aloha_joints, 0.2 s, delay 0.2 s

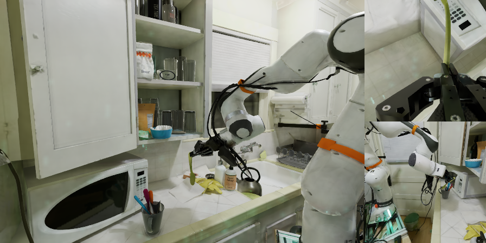R joints -20 -23 -12 -154 105 153 -88, 463 -228 298, 87 2 -49, 29 78 56, 4. Camera 179 560 541, 39 -91 -10, -92 -39 0
[-0.354, -0.398, -0.203, -2.684, 1.833, 2.675, -1.533, 0.05]

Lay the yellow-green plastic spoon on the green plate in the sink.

[-0.428, -0.474, -0.227, -2.755, 1.565, 2.798, -1.168, 0.00]
